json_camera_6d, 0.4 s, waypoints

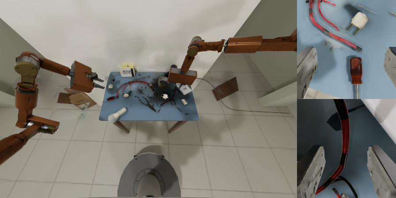R 206 -90 687, 0 47 88, 98 18 -10, 28. L -288 -92 582, 55 21 81, 33 83 -44, 44. Base. Head 0 62. Camera 640, 0 -47 -88
{"right": {"position": [0.206, -0.090, 0.687], "rotation": [0.207, -0.865, 0.458, 0.978, 0.181, -0.101], "gripper": 0.028}, "left": {"position": [-0.288, -0.092, 0.582], "rotation": [0.767, -0.514, -0.384, 0.335, 0.831, -0.444], "gripper": 0.044}, "base": [0.000, 0.000, 0.000], "head": [-0.001, 1.080]}

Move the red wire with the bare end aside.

{"right": {"position": [0.207, -0.066, 0.733], "rotation": [0.216, -0.863, 0.457, 0.976, 0.188, -0.106], "gripper": 0.028}, "left": {"position": [-0.288, -0.092, 0.582], "rotation": [0.768, -0.513, -0.384, 0.333, 0.831, -0.444], "gripper": 0.044}, "base": [0.000, 0.000, 0.001], "head": [0.000, 1.078]}
